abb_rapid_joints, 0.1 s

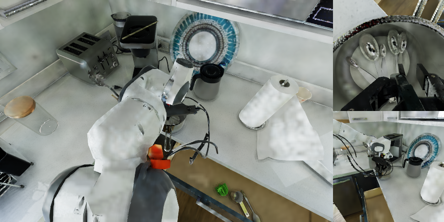R joints 32 24 -43 -103 30 110 -41, 602 -16 67, -11 22 -97, -29 93 24, 24. Camera 175 -42 763, 56 3 -83, 4 -100 0
MoveAbsJ [31.7,24.0,-42.9,-103.0,29.5,110.5,-40.8], vmax, fine, tool0;
g_MoveTo 24.1;

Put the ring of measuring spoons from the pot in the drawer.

MoveAbsJ [30.6,25.8,-41.5,-104.9,32.8,114.7,-44.2], vmax, fine, tool0;
g_MoveTo 24.2;
